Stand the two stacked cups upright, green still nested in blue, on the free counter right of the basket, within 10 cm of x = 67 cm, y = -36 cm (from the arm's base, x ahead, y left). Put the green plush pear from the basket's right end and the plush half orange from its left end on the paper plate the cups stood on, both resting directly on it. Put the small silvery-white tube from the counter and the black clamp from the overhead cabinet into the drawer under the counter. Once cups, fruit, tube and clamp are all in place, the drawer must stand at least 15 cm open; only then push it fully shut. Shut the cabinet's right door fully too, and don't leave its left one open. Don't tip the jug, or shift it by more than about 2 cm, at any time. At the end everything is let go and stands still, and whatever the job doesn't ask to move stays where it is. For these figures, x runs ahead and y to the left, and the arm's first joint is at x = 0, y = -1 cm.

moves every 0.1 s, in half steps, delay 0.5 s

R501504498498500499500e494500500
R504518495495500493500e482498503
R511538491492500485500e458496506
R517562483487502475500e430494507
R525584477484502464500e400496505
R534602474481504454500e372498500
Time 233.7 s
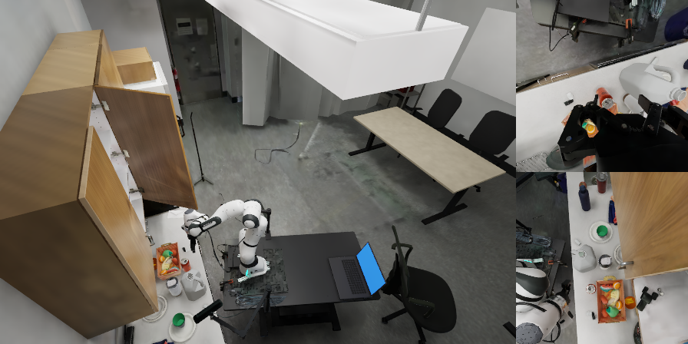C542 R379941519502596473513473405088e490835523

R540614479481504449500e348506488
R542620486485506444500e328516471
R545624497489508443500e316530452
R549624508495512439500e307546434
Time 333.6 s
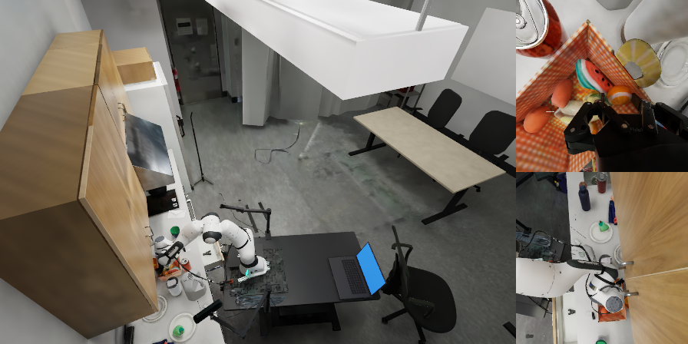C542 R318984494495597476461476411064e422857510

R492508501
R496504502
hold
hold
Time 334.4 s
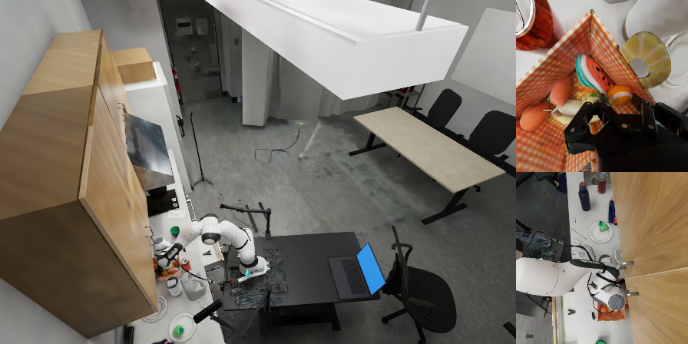C542 R317986493495597478461478411064e420859509

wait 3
R502498501500500500460
R502498501500500500460
R502498501500500500460
R503498500500500500460
R506498500498500499460
R506498500500500497460
R506474505500500500460
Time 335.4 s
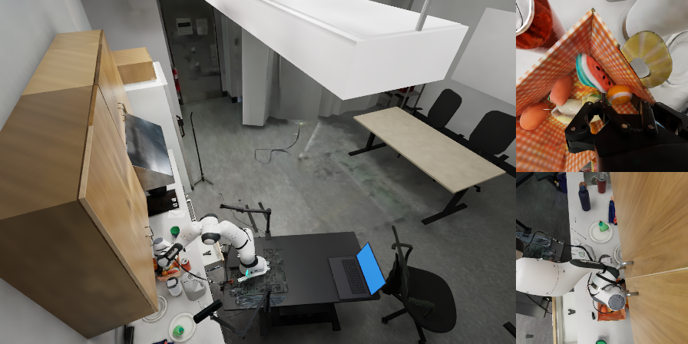C542 R316986494495597478461478411055e420859509

R509450511500500503490
R514404520500502518490
R522366527498504533490
R527386521498502530490
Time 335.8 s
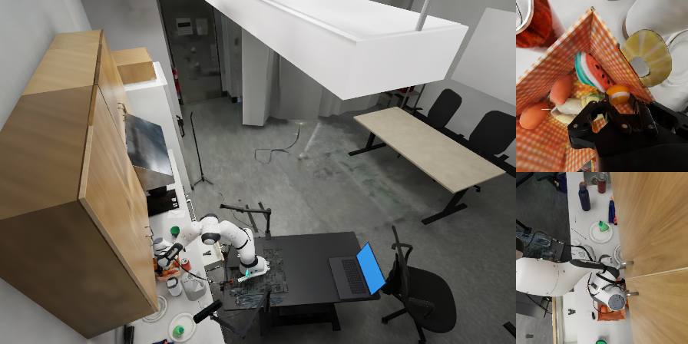C542 R316986494494597478461478411047e421859509

R533422511497500519490
R531464504498498509490
R523492501
R513502501
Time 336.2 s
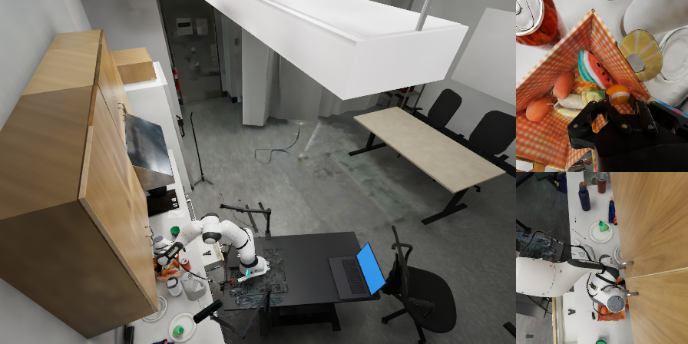C542 R314980496490597479461476411047e423857510

R508504499
R505498497
R504494495
R501492496
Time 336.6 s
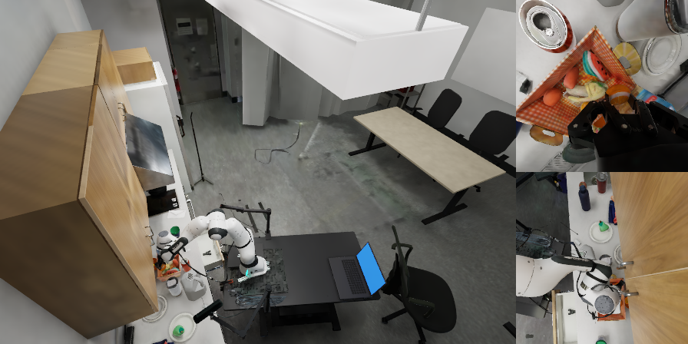C542 R317968498480596479461473412047e433849511

R500492497
R500496500
hold
hold
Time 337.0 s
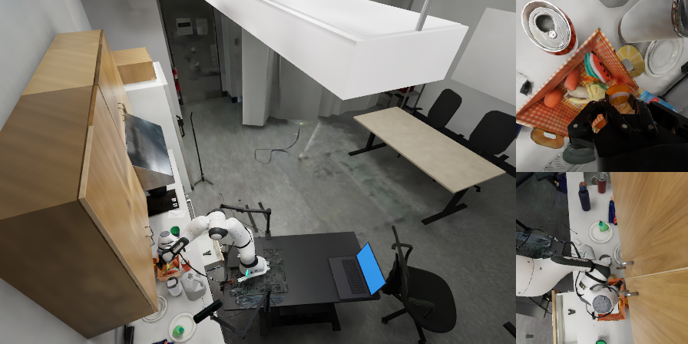C542 R318969498480596479463472411047e433848511

hold
R503492500
R507482501
R525438498500498503490
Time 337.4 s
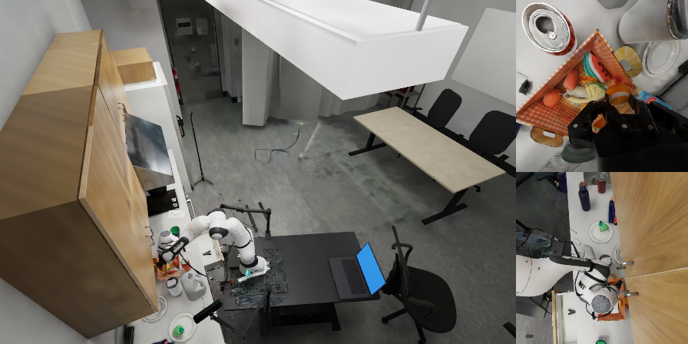C542 R318968498479595478463472412047e434848511

R546398496502496504490
R565374475502494504490
R582366455504494501490
R592380429506496500490
R594398412507498498490
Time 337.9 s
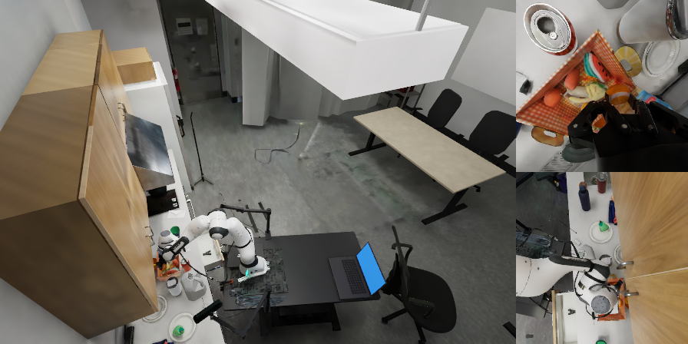C542 R318967498478595478463471412047e436847512

R585428410505498497490
R575450417507500495490
R566464428507500495490
R558476431508500494490
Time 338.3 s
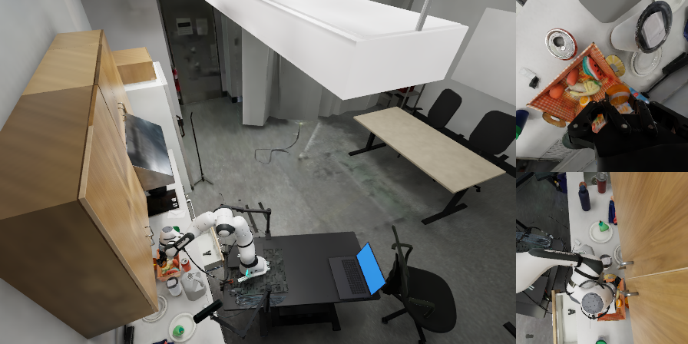C542 R324950494475594477467470411047e447841513

R555482428508500494490
R555486426508500494490
R553494424510500495490
R553500424508500497490
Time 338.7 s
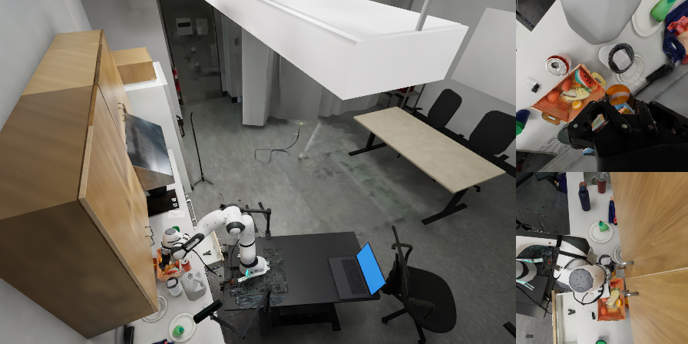C542 R335938480475594478470471409047e461836512

R553506424508500497490
R550514425508500497490
R549518426508500497490
R546522426510500498490
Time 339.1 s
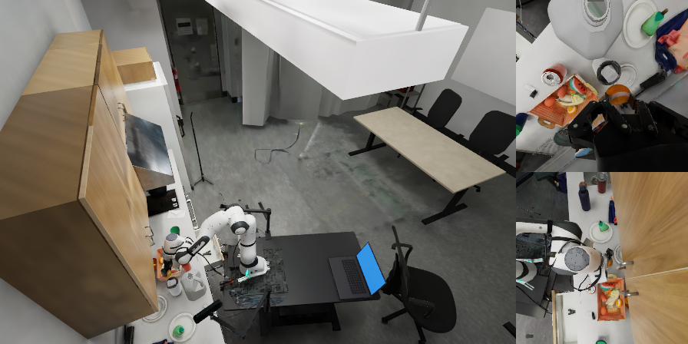C542 R343935467477595479472473408047e466835511

R542530428510500498490
R541536427508500499490
R538540427508500499490
R535548427508498499490
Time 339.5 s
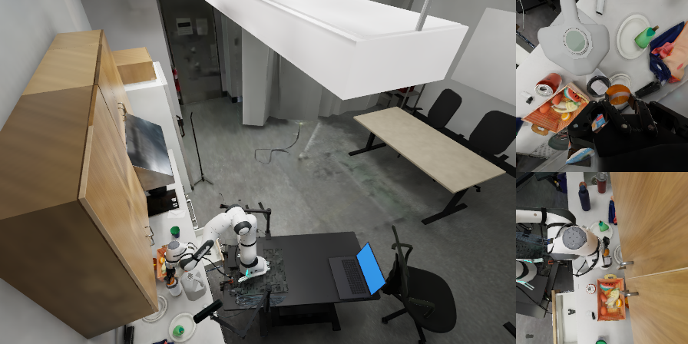C542 R351936455479596481474476407047e469835510

R532554427508498499490
R531556426506498500490
R532560427506498500490
R534564428506498500490
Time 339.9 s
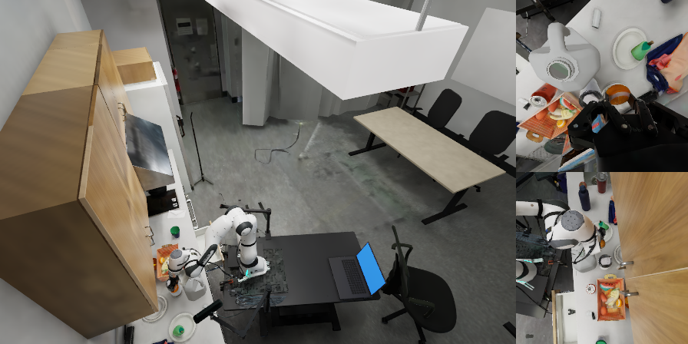C542 R359940444481597484476480405047e469835508

R534564431507498501490
R534570434507498501490
R531574437506498500490
R530578439506498500490
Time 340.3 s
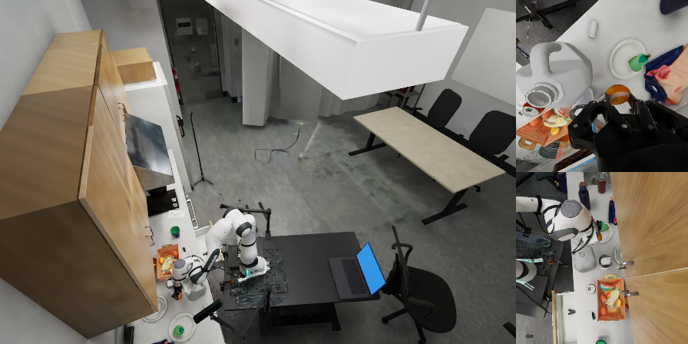C542 R367946434482597487479483404047e467836505

R522586445506496500490
R517592448506496500490
R511596451506496500490
R502602459503496500490
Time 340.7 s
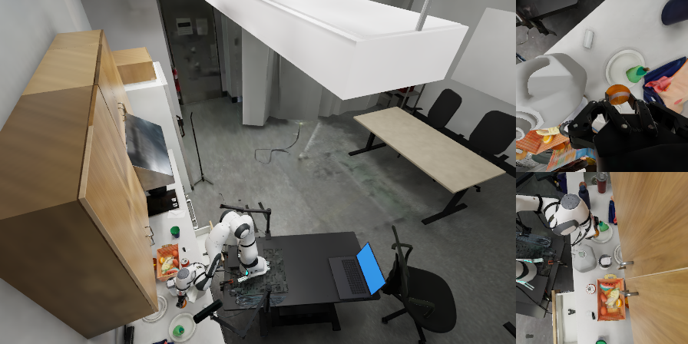C542 R374955425483598490482487403047e463837502

R491598465
R481590470502498501490
R477578475
R476556476
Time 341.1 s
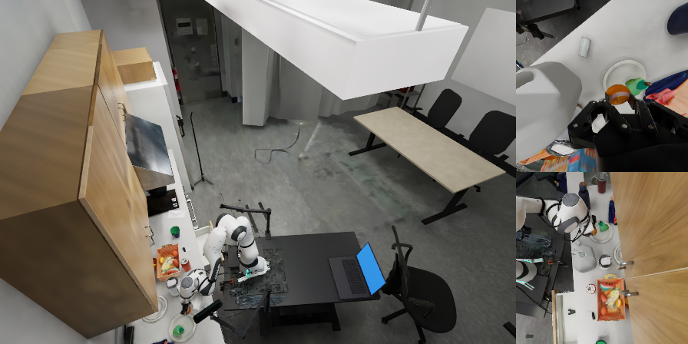C542 R380967419484598492485490402047e457839498

R477546477
R477540477
R479538479
R480536480
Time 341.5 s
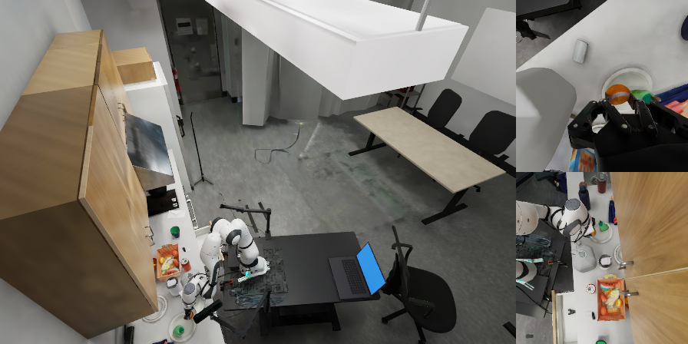C542 R382979417485599493488491401047e449843493

R480534483
R480534483
R479532484
R480532483
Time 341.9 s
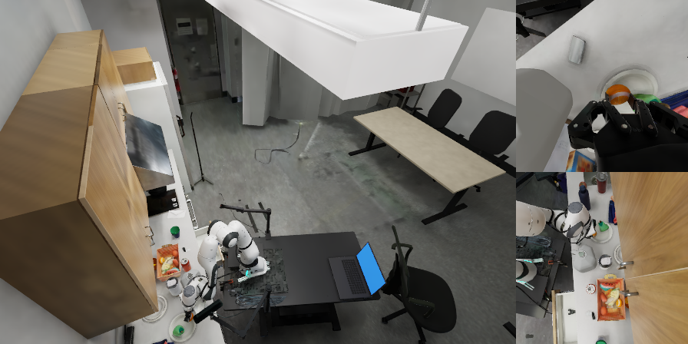C542 R381985416485599493488491401047e444846491

R480528483
R482522484
R482518484
R482514484
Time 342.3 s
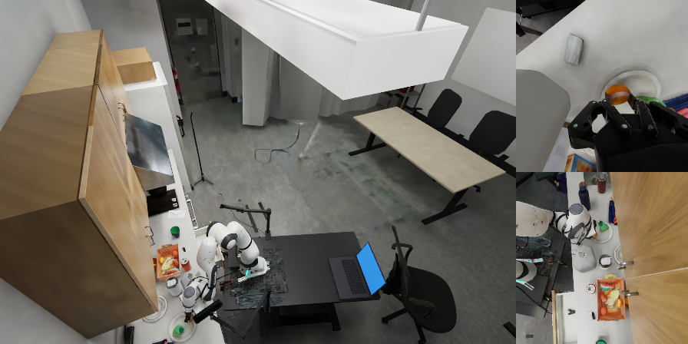C542 R381989416485599493488491401047e442848489

R483512485
R483512485
R486512488
R491510489
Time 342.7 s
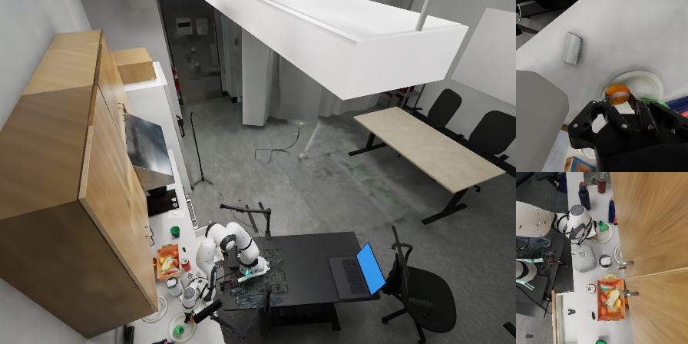C542 R381991415486599492488491401047e441849488

R494506495
hold
hold
R500496503
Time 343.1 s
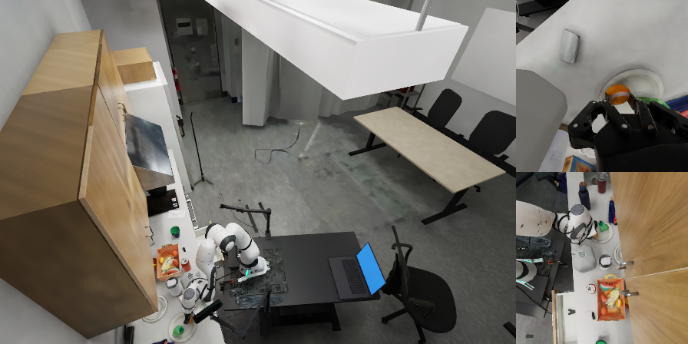C542 R379991414484599493488491401047e440850487

R503496503
R503496503
R503496503
R503496503
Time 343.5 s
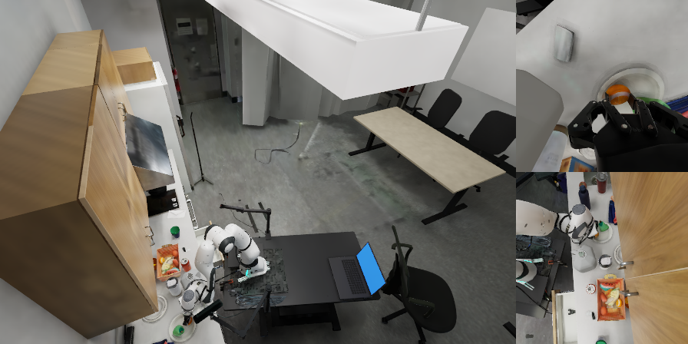C542 R378993413484598493487491401047e439851485

R503496503
R503496503
R503496503
R503496503
R503496503
R503496503
R503498503
R505498504
R505500504
R505500504
hold
R502500501500500500517
R500500500500500500517
R500500500500500500517
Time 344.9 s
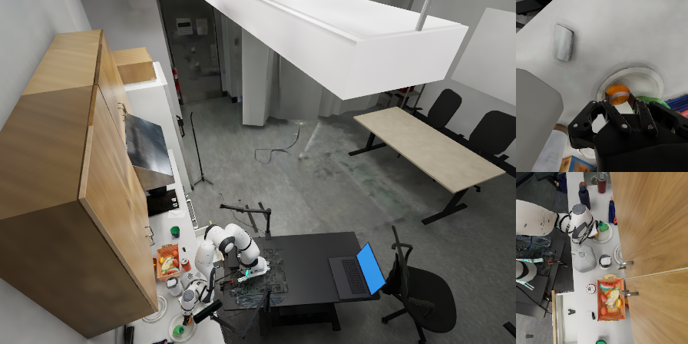C542 R378992413484598493487491401047e439851486

R500500500500500500511
R502476501
R504452501
R520420510503504500500
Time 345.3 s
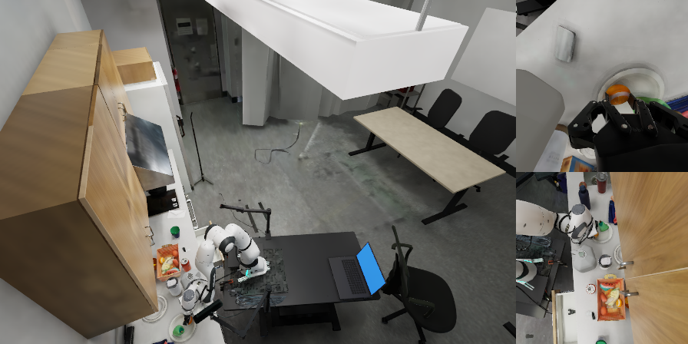C542 R379992414484598493487491401050e440851486

R537398525505508497500
R557430542507512495500
R572470555508516494500
R579510564509518492500
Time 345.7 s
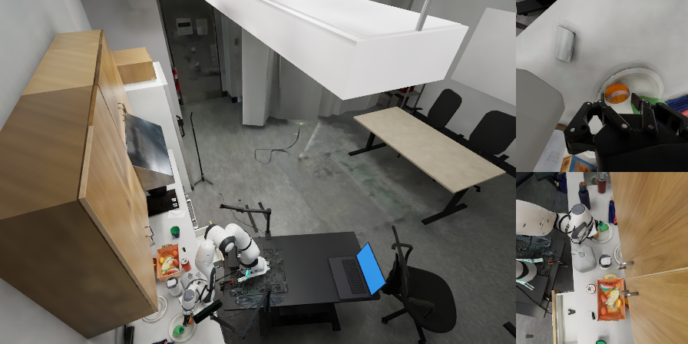C542 R378991413483598493488491401064e441850486

R582530567509522492500
R582534564509524492500
R577526557510524495500
R554514542507518498500
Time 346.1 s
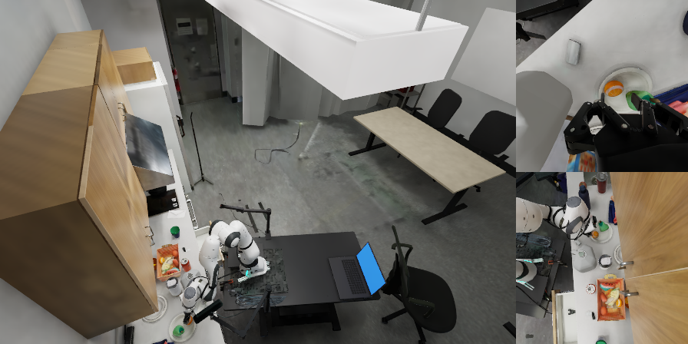C542 R383980415483598495484492402064e448844490

R542508537506514500500
R535504533506514500500
R530504532504512501500
R527504527504510501500
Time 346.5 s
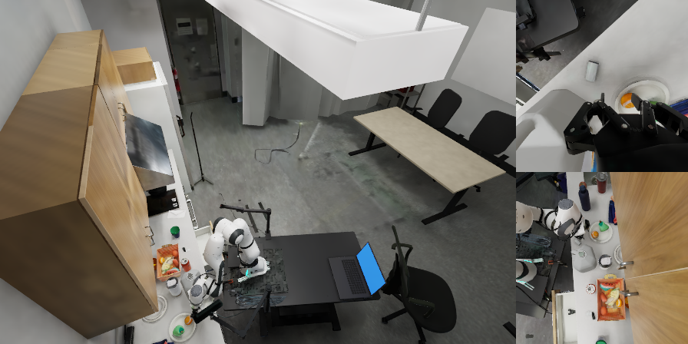C542 R395984424487599501474498403064e454841493

R523502523504508501500
R517500517503508500500
R512500513503508500500
R511500512503508500500
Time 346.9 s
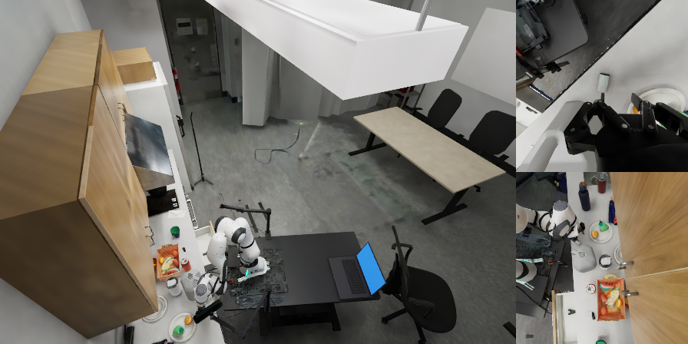C542 R402987430488599505467501406064e457840494

R512500511503506500500
R514500512503506500500
R509500508
R505498504
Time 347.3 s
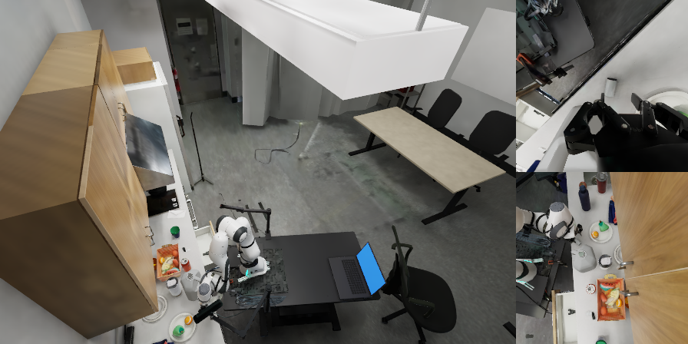C542 R406988433489599507463502407064e459839495

hold
R498496499
R497496497
R497496500
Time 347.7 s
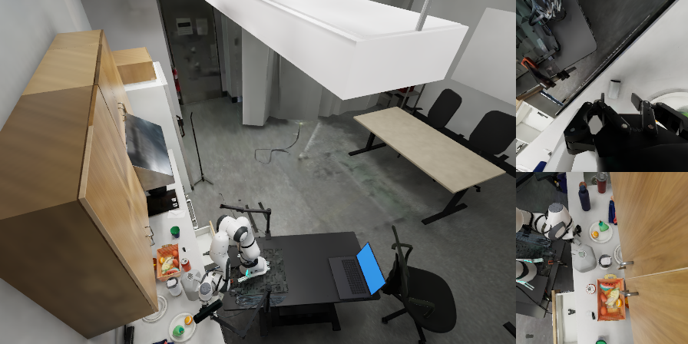C542 R408988435489599508461503408064e459839496

R497496500
R496498499
hold
hold
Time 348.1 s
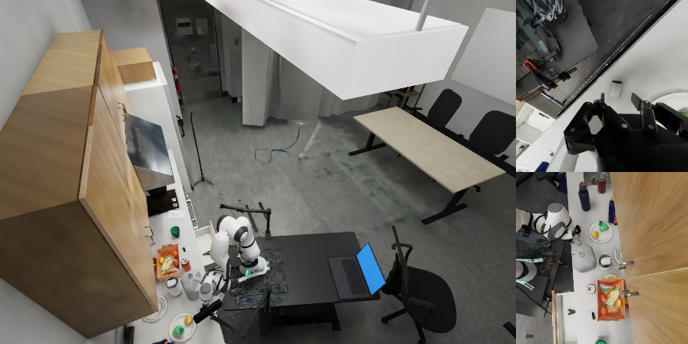C542 R409988435489599508460503408064e460839496

hold
hold
hold
hold
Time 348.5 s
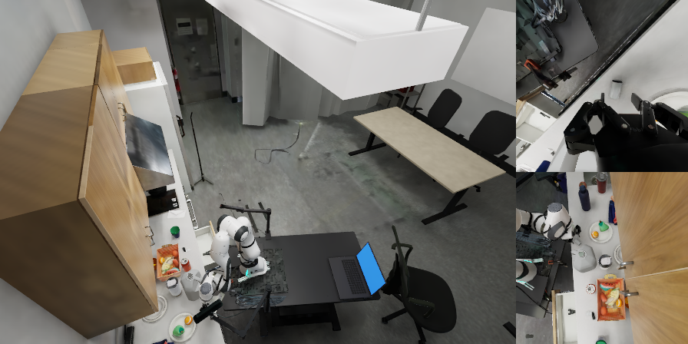C542 R409988435489599508460503408064e460839496

hold
hold
hold
hold
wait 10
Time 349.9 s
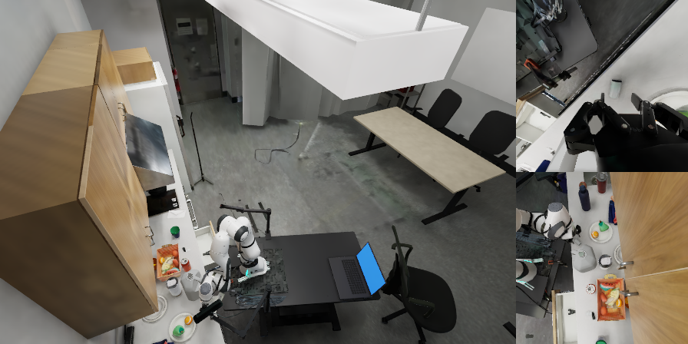C542 R409988435489599509460504409064e460839496

R499518502499508502486
R495534503499516502486
R493538502497516503489
R491542498497510503500
R491540495
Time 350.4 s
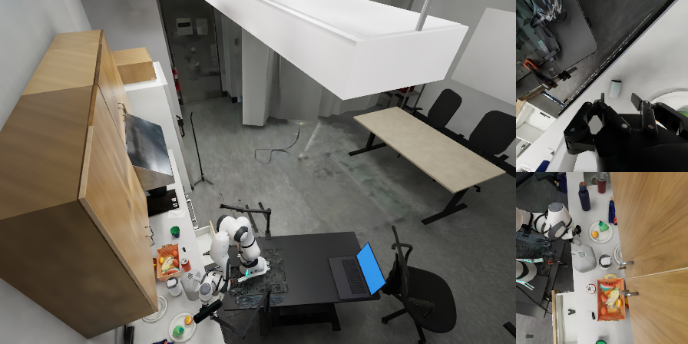C542 R408988435489599509460504409064e460839496

R491536495
R494530495
R494526495
R495524493
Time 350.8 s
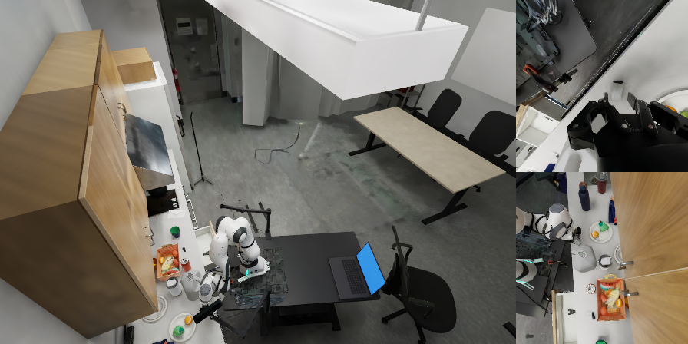C542 R408991436490599510454504411050e457840494

R495522493
R495522493
R495518493
R495512493
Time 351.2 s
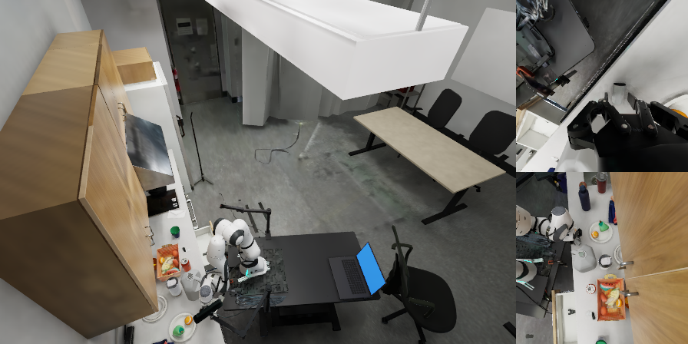C542 R408996437490599511452505412050e453842492

R498510493
R500510494
R500510494
R500510494
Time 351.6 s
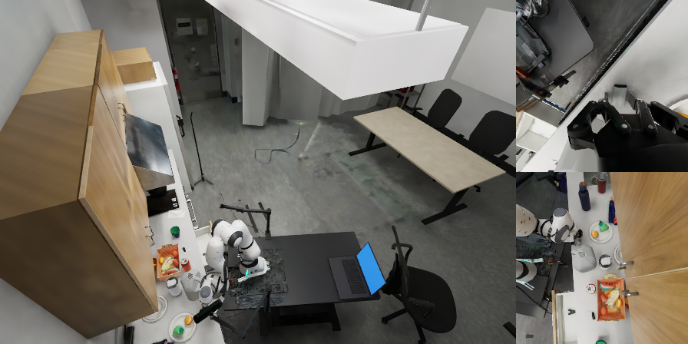C542 R407999437490599511452505412050e451843490

R500500500500500500500
hold
hold
hold
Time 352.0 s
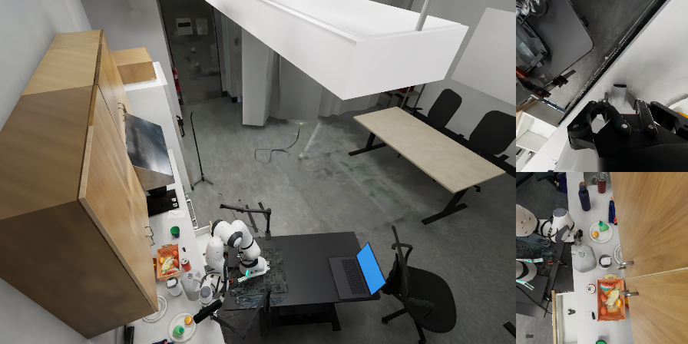C542 R407999437489599511452504412050e451843490

R500500500500500500460
R500500500500500500460
R502500501500500500460
R503502505501500498464
R506502508501500498473
R506502508501500498473
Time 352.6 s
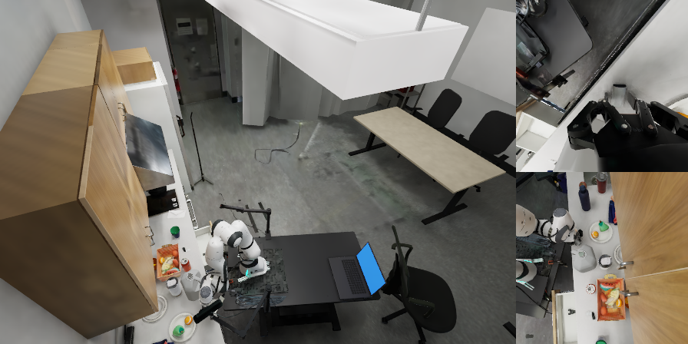C542 R407999436489599510452504412048e451844490

R506470505498500499473
R507438504498498499490
R507440504
R505444504
